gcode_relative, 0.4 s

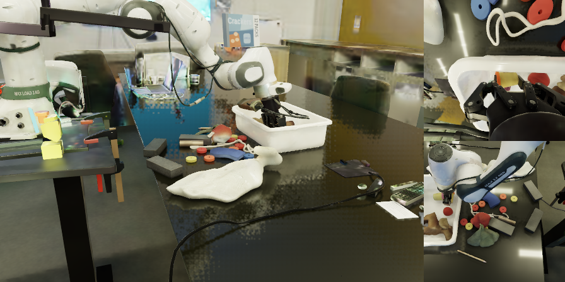R 818 -30 35, 23 -13 -96, -2 99 -14, 58. Camera 195 -1127 463, 30 90 -33, 95 -31 0

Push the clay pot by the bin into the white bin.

G91 G1 X0.4 Y0.4 Z0.4 A0.0 B0.0 C0.0 S19.4
